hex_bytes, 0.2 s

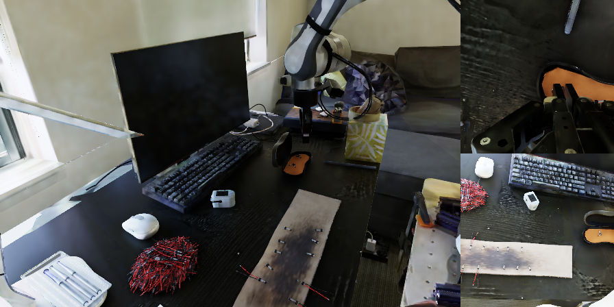R 223 418 943, 5 100 -2, -11 -1 -99, 8. Camera 497, -2 44 90, 100 5 0

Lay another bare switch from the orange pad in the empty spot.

8128026D2800800800FFB
